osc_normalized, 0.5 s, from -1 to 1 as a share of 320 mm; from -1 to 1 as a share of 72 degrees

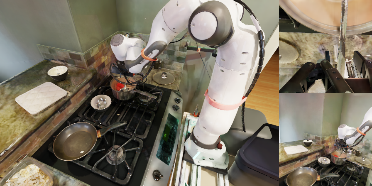R 537 -288 170, 9 -54 -84, 99 10 5, 46. Camera 156 477 699, 28 -70 -66, -93 -37 0

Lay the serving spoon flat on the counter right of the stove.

[0.003, -0.001, 0.002, 0.001, -0.003, -0.001, 0.86]
